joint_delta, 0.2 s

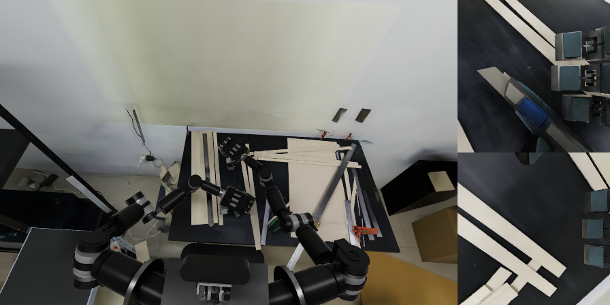R joints 147 -87 -87 -22 72 28 -101, 653 -18 80, -1 -23 -97, -99 -13 4, 74, tips -111 -53 139, -128 -135 134, -105 -158 138, -81 -177 131. L joints -129 -80 -50 46 -100 -64 -56, 400 -62 33, 49 12 -86, 29 -96 3, 23, tips -110 66 131, -103 105 126, -71 114 124, -49 133 118. Camera -87 -24 1340, 54 1 -84, 5 -100 2

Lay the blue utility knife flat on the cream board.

R503500499501496500503499t500500500i500500500m500500500r500499500 L501503501508500503492499t500500500m500500500r500500500
